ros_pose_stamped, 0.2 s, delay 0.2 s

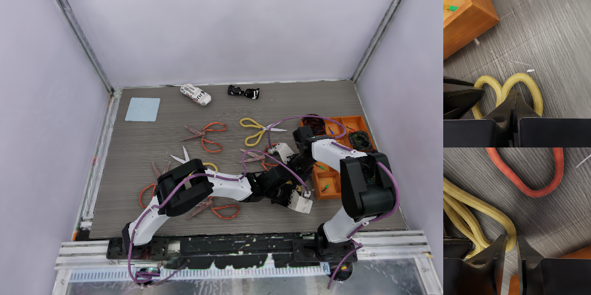R 241 -245 19, 5 22 -97, 78 -62 -10, 11. L 181 -226 19, -1 -79 -61, -86 32 -39, 0. Camera -169 -4 955, 51 3 -86, 2 -100 -3
right_pose: {position: {x: 0.2410, y: -0.2451, z: 0.0185}, orientation: {x: -0.896, y: -0.429, z: -0.069, w: 0.089}}
right_gripper: {position: 0.0114}
left_pose: {position: {x: 0.1811, y: -0.2262, z: 0.0188}, orientation: {x: 0.444, y: -0.780, z: 0.379, w: 0.224}}
left_gripper: {position: 0.0000}

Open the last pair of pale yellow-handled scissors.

right_pose: {position: {x: 0.2441, y: -0.2449, z: 0.0236}, orientation: {x: -0.894, y: -0.433, z: -0.070, w: 0.090}}
right_gripper: {position: 0.0000}
left_pose: {position: {x: 0.1672, y: -0.2127, z: 0.0150}, orientation: {x: 0.444, y: -0.780, z: 0.380, w: 0.224}}
left_gripper: {position: 0.0005}
